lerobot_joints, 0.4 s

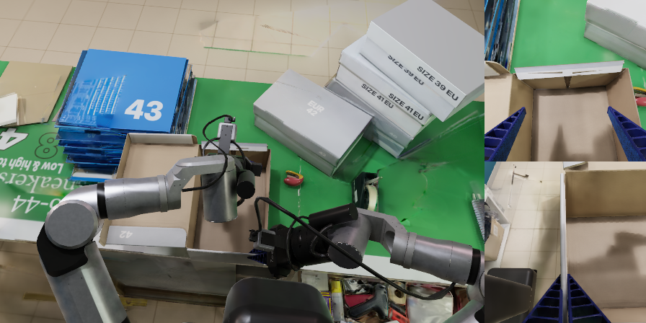R joints 74 -143 -91 -128 -126 33 -124, 282 15 100, -3 74 -67, 100 3 0, 7. L joints 59 159 90 -106 75 71 8, 512 94 166, 69 0 -73, 0 -100 -1, 103. Camera 19 28 1030, 49 3 -87, 10 -100 2
{"right_j1.pos": 73.6, "right_j2.pos": -142.9, "right_j3.pos": -90.5, "right_j4.pos": -128.1, "right_j5.pos": -125.9, "right_j6.pos": 32.8, "right_j7.pos": -123.9, "right_grip.pos": 7, "left_j1.pos": 58.8, "left_j2.pos": 159.4, "left_j3.pos": 90.1, "left_j4.pos": -106.5, "left_j5.pos": 75.0, "left_j6.pos": 71.4, "left_j7.pos": 8.2, "left_grip.pos": 100}

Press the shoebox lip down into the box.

{"right_j1.pos": 73.6, "right_j2.pos": -142.9, "right_j3.pos": -90.5, "right_j4.pos": -128.1, "right_j5.pos": -125.9, "right_j6.pos": 32.8, "right_j7.pos": -123.9, "right_grip.pos": 0, "left_j1.pos": 57.4, "left_j2.pos": 160.2, "left_j3.pos": 90.8, "left_j4.pos": -107.4, "left_j5.pos": 77.0, "left_j6.pos": 73.9, "left_j7.pos": 6.0, "left_grip.pos": 100}
